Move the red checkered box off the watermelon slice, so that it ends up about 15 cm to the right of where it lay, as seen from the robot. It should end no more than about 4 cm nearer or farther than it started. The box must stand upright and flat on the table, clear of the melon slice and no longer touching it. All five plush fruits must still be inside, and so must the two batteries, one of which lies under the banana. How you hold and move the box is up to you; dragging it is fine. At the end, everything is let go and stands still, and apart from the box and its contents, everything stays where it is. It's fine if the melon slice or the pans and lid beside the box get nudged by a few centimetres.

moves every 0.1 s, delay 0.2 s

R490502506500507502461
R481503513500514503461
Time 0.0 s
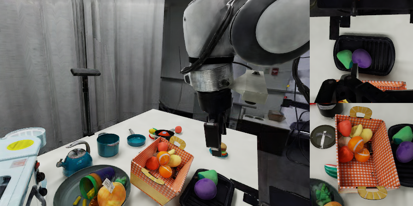C515 R548554341531595509453524415087e630445291

R463506525500526506463
R448508534499535509474
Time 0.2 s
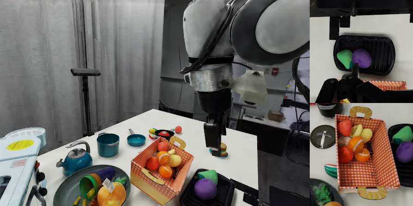C515 R547554342531595509450524417074e629445291

R434512543499543511484
R426515549498549511494
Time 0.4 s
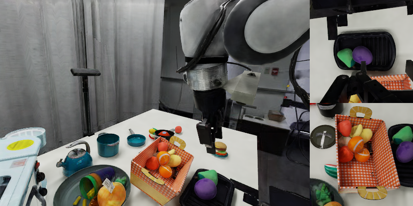C515 R542554346527596506437522426054e625445294

R421518551498552512500
R419519552497554512500
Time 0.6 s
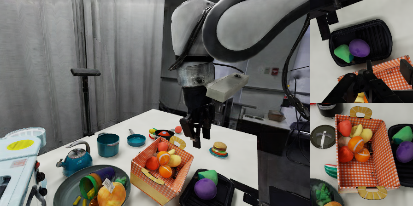C515 R533556352522598500421518442048e618446300

R419522551498555512500
R420523549498557513500
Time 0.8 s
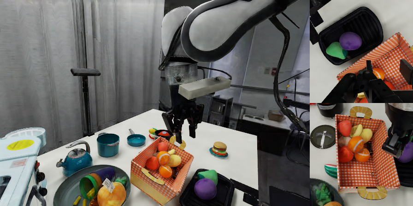C515 R522559359514599495407512465048e610448307

R429525543498553512500
R438526536498549511500
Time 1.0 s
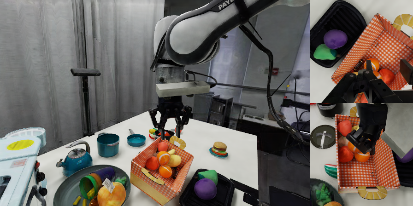C515 R511562366505600492400505492048e603451313

R454525527498539509500
R465523519498530507500
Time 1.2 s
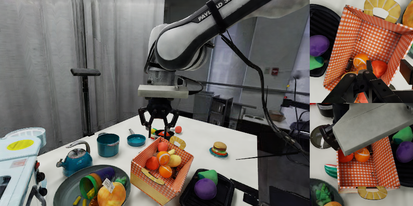C515 R502566372497600492401499517048e598454317

R476518511499519504500
R483514506499511503500
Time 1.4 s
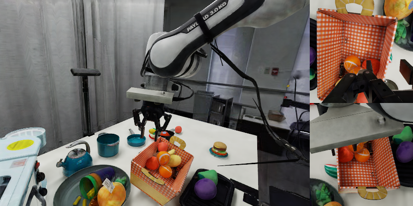C515 R497570375492599492406495533048e595457320

R488507503499506502500
R492502502499504501500
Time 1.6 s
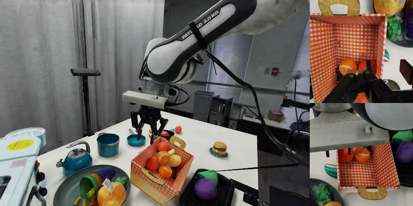C515 R495573376490599493408494539048e593458322

R494499502499503501500
R494497502499503501500
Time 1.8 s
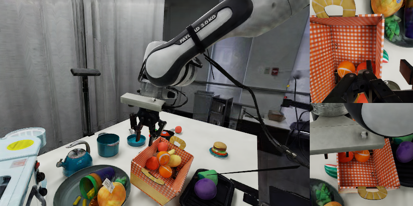C515 R494574376490599493409494540048e592459322

R494498502
R495498502
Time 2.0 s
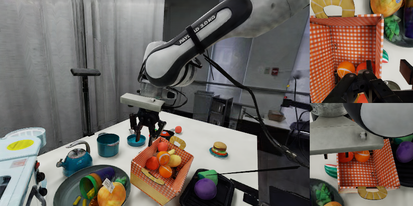C515 R494574376490599493409494540048e592459322

R496499502
R497500501
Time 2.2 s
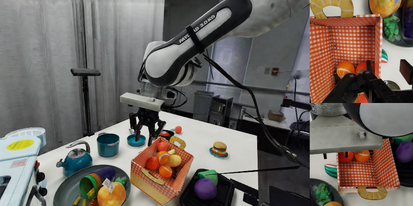C515 R494574376489599493409493541048e592459322

hold
hold
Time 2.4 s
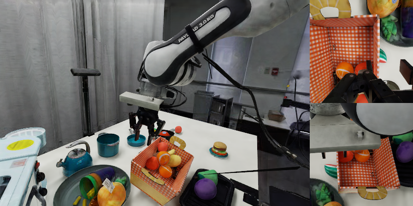C515 R493574377489599492410493542048e592459322

hold
hold
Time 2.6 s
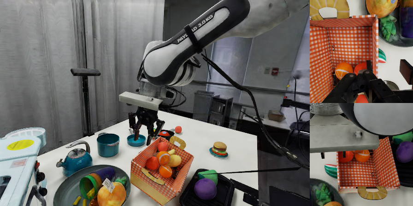C515 R493574377489599492410493542048e591459322

R502499499
R502499499
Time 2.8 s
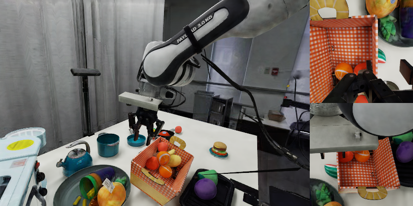C515 R493574376489599492410493542048e591459323

R502499499
R502499499
R502499499
R502499499
R502499499
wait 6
R504507500500498498500
R508516500500497496500
R507528499500497496500
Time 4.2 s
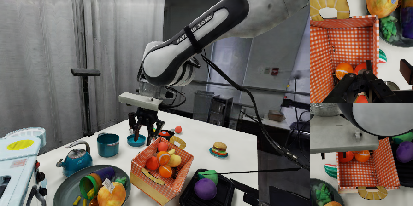C515 R493574376489599492410494542048e591459323

R504539500501497497500
R502542501502497498500
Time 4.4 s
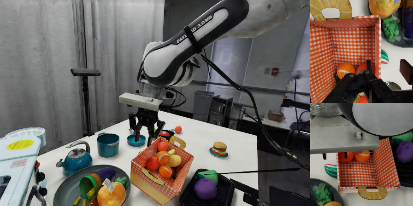C515 R494576376491599491410496542048e591460323

R499541502503497499500
R497532504503497500500
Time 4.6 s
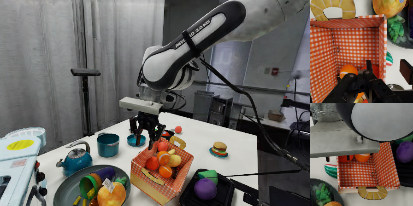C515 R495582375493599489409498542048e589461324

R497524505504497501500
R497516506504497501500
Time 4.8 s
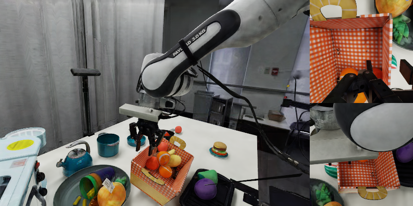C515 R495585374494599489409499542048e588462325

R497510506504497501500
R498508505504497501500
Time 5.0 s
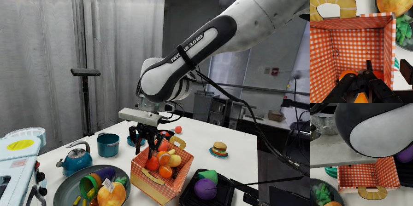C515 R495587374494599489410499543048e587463326

R498507505504497501500
R498507505504497501500
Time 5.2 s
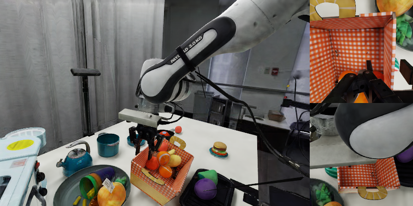C515 R495588374494599489409499543048e587463326

R498507506504497501500
R499507504503497501500
R500506503
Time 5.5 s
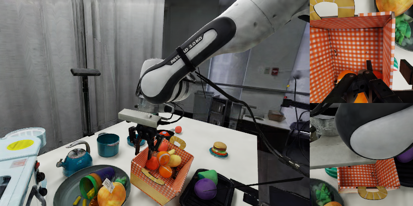C515 R494588375493599490409498542048e586463326

R501504501
hold
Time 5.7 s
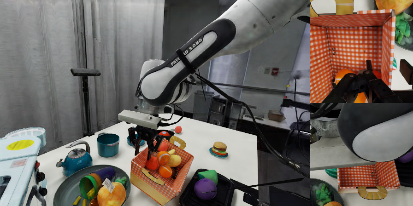C515 R494589375493599492409497540048e586464326

hold
hold
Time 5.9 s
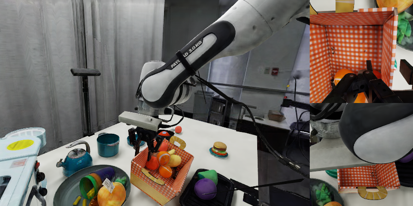C515 R494590376493599492408497540048e586464326

hold
hold
